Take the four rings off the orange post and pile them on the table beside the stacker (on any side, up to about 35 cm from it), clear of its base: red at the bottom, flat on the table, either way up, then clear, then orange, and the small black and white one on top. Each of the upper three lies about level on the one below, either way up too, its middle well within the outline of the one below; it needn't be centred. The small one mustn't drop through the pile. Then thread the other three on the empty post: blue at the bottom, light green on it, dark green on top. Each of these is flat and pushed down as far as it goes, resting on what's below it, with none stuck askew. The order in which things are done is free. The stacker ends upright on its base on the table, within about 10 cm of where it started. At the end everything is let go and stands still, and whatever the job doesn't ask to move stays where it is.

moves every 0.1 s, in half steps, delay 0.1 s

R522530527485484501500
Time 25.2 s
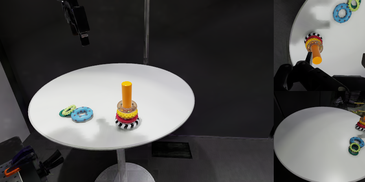C529 R459531383504598520448485584088e367461290

R544562551467466503500
R558584571450450504500
R566592584440442507500
R562586583437442510500
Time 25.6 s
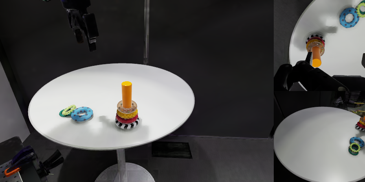C529 R462540387503600507435497576088e375459298

R557574575437442510500
R552562563439444511500
R546554556442446509500
R544550551442446507500
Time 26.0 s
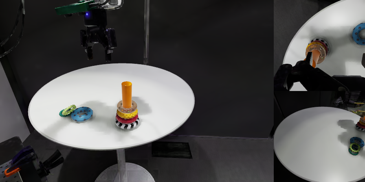C529 R467552396502598481418512555088e392459318

R541550548442446507500
R539552545443446506500
R537554545443448506500
R539556541443448506500
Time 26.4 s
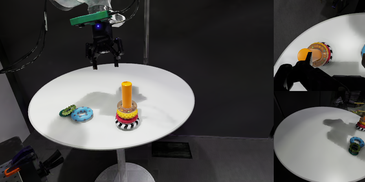C529 R472563402510588453405522521088e405467337

R537558540443448506500
R538562537443448506500
R537564534443448506500
R536568530443450506500
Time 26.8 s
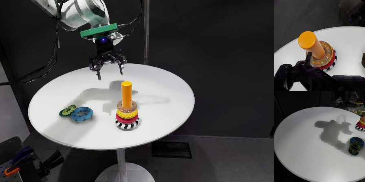C529 R476575406524572435403521488088e411477352

R536572525443450506500
R538578518446452504500
R539582509447452505500
R539574499454460503500
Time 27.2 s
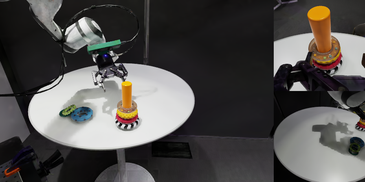C529 R480588408541554427410510457088e413489363

R537566492461468501500
R530534493477480500500
R522508499490490499500
R515488505
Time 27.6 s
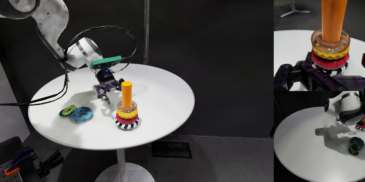C529 R483600406551542425418500443088e415497369

R514480509
R511480510
R512480508
R512480508
R508484507
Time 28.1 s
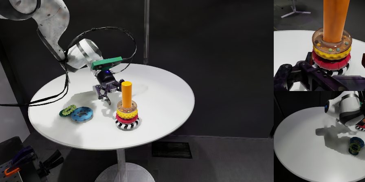C529 R484600406552541425418500443088e415498370

R504488506
R501496503
R502500501
hold
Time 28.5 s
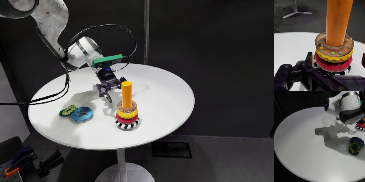C529 R485598407553541426418500442088e414497369

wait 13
R516508474
R531518447
R536516440
R533508442
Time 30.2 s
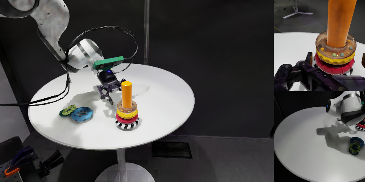C529 R487600404554540426419499441088e415497369

R526498450
R521490459
R511488470
R505488479
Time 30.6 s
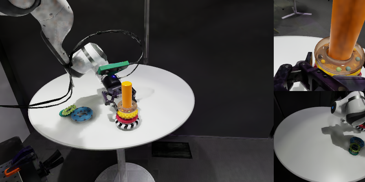C529 R492602397553540425419498442088e417496367

R501488485
R499490491
R498490493
R498490493
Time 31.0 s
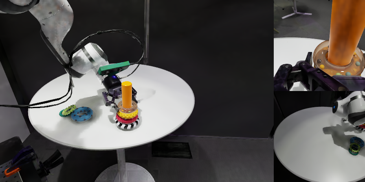C529 R493602395553540425419498441088e417494366

R498490495
R498492495
R497494497503502499471
R499498497501502498471
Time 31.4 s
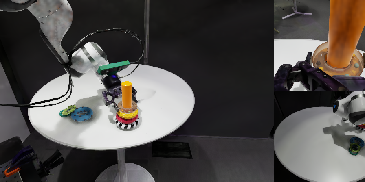C529 R493601395553541426419500442086e417493365

R498502499500502500475
R497504501500502500476
R497466501500500500476
R497428501
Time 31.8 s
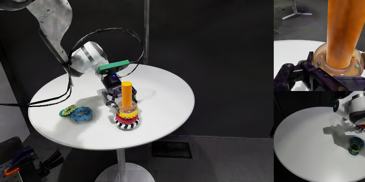C529 R493600394553541426419500442084e417492365

R497386501
R496356499
R495338496494500504490
R492334493494502504490
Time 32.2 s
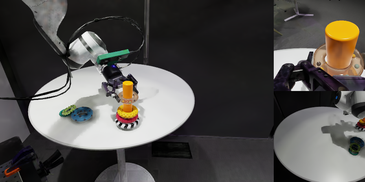C529 R494587396554541427419503442084e414486361

R484360499494500506490
R477390505494500506490
R457436538494496506490
R440470568494494506490
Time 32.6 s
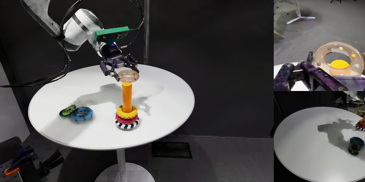C529 R494566397555541428420504441084e410479355

R422514608492488506490
R412544639492482506490
R419594641490478505490
R431636631490478503490
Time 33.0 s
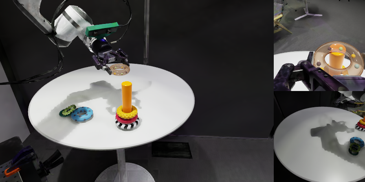C529 R484567411562543434426503433084e407480358

R455664605489478500490
R473680590492476497490
R486680571494478498490
R492674561497480497490
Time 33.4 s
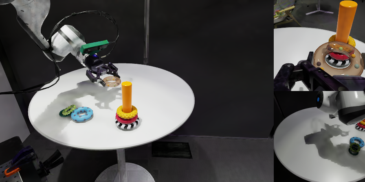C529 R475589424570542442436500423084e406491368

R499648546499484497490
R502626537499488497490
R507588528499494497490
R509560522
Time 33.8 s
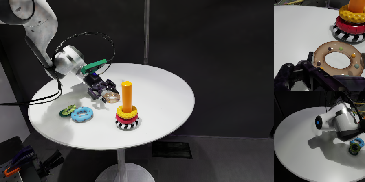C529 R473611428574543448443499418084e407502375

R512540521
R510530520498502495490
R510520520498502495490
R508514520498502495490
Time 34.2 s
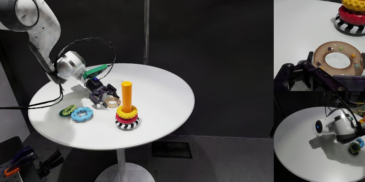C529 R473617428574543449443499418084e408506377

R506510519498500495490
R505508517498500495490
R504508514498500495490
R504508514498500495490
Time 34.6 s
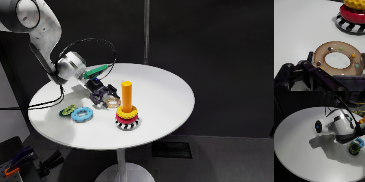C529 R474618429574543449443499418084e408507377

R504508514
R502504511
R502500507
hold
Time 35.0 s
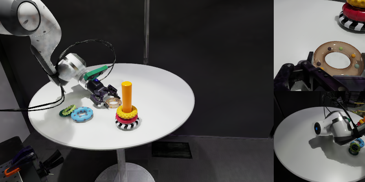C529 R474619430575541449444500417084e407509379

hold
R499498496
R498498495
R498498495
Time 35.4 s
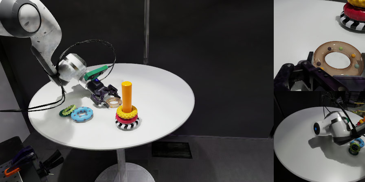C529 R474619431576541449444501417084e406510379

R498498495
R498498495
R497498497
R497498497
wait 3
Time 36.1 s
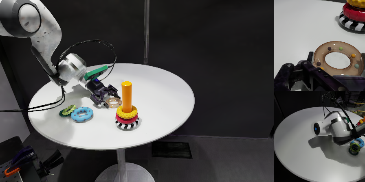C529 R474619431575540448443500418084e406510379

R498498499500500500514
hold
hold
hold
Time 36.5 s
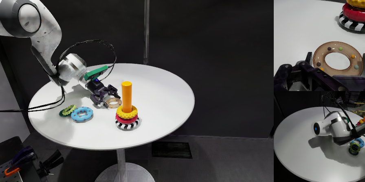C529 R474619431575540448443500418088e406510379

R471478524
R442456545
R453444545
R475438536502500501500
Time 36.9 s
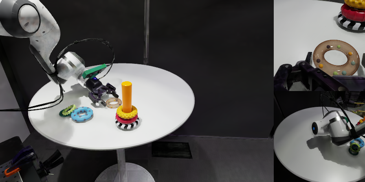C529 R470616433575541448443499418088e406510379

R522440474503500503500
R556442418504500506500
R575450352506500508500
R578458311509498511500
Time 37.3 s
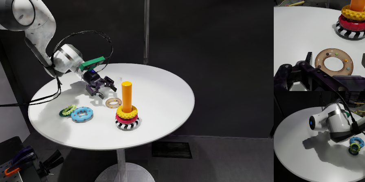C529 R471607432574541447442499419088e405503376

R558474315509496510500
R534484334511494506500
R506496396509492503500
R488504449509490499500
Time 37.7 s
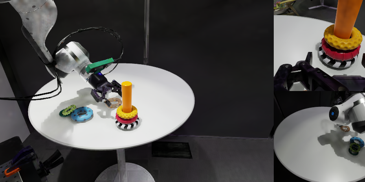C529 R482603408570546445440497420088e410488365

R486506485507490498500
R492506499508492496500
R499506504508492496500
R501504504508494496500
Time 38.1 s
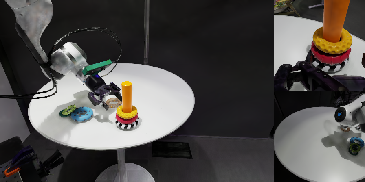C529 R480603404570546446441496420088e409484361

R503504503508494496500
R503504503508494496500
R502502501507494498500
hold
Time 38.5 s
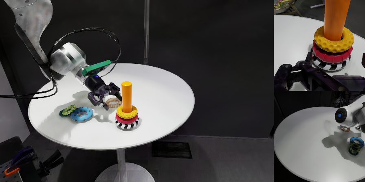C529 R480604404571546448442498419088e409484361

hold
R503496499
hold
hold
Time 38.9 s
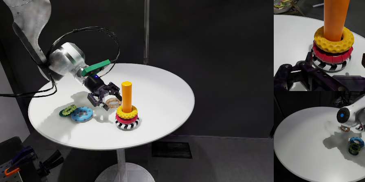C529 R480604404572547450443500418088e408483360

hold
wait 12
R526512481
R549520462
R555520458
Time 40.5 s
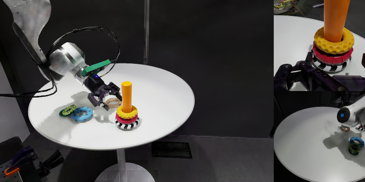C529 R481604403573547450443500418088e408483360

R550518458
R541512468
R534508474
R524506481
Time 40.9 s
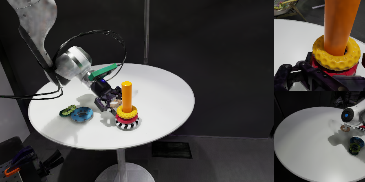C529 R489606397573546449443500418088e411483360

R516504484
R510504491
R505502493
R502502494
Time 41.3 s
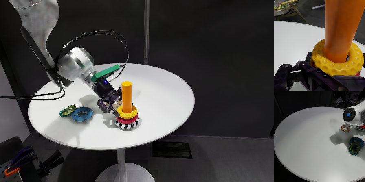C529 R491606396573546449443500418088e412483359

R501502496
hold
R499500497
R498498499502500501471
R496496501500500500471
R496496501500500500475
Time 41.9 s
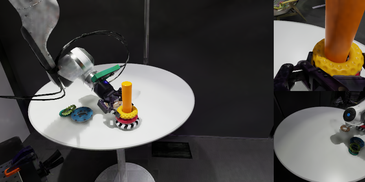C529 R492607396573547450443500418082e412483359

R496496501500500500481
R494460506500500500481
R491422514500500500481
R494380513
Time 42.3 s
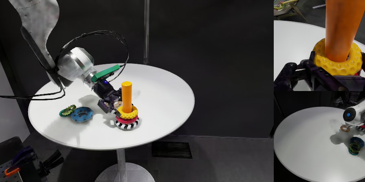C529 R491606396573547450443500418078e412483359

R494350504
R492328493
R488320485497504503490
R482334483496504505490
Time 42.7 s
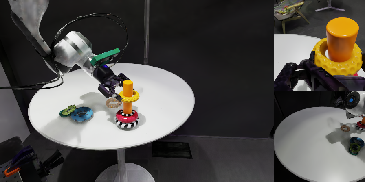C529 R493587400574546452445502417078e408475351

R478354484496504505490
R467396503496504505490
R457432521496504505490
R434472568496504505490
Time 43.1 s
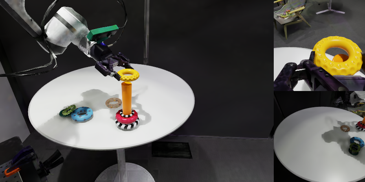C529 R492566402574546452445503417078e402468343

R418496609494506504490
R409546634494506504490
R412592645492506504490
R429642624493508502490
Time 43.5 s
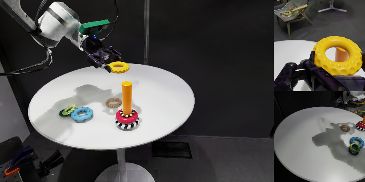C529 R483564412575547454446503416078e400470346

R448672601494512500490
R464684572496512501490
R475680555496514501490
R484652539498512499490
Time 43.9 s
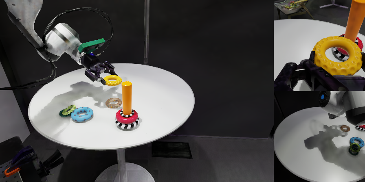C529 R473586428575548454447500415078e403484363

R490628528499510497490
R497588522501508498490
R500560517501506498490
R500536517
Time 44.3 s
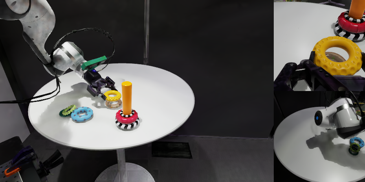C529 R471608430573547450444498417078e406498374

R501524515
R499514515
R497508514
R497506514
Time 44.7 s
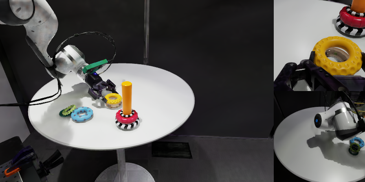C529 R472612431572547450444498417078e406502375

R498504512
R497504509
R496504505
R496504501
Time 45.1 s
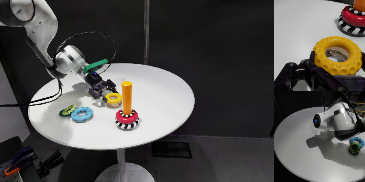C529 R472612433573547450444500417078e406503376

R497500497
R498498495
R500496494
R499496496
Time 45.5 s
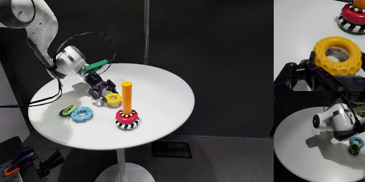C529 R472613433573547450443500418078e406504377

R499496496
R499496496
R499496496
R499496497
R499498497
hold
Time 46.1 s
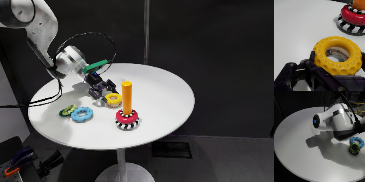C529 R472613433572547449443500418078e406504377

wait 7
R500502500
R500506500
R502506501
R502506501
R502504501500500500514
R500504500500500500510
R500504500500500500510
R500504500
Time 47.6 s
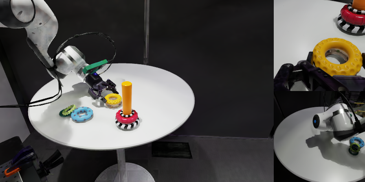C529 R472613433572547449443500418086e405504377

R471484517
R441464537
R448450516
R467440491502498501500
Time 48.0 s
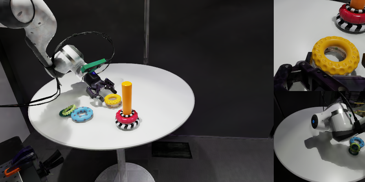C529 R468611434572547449443499418088e405503377

R517432421503498503500
R557426361504500508500
R586434320507500511488
R599444306511498512488
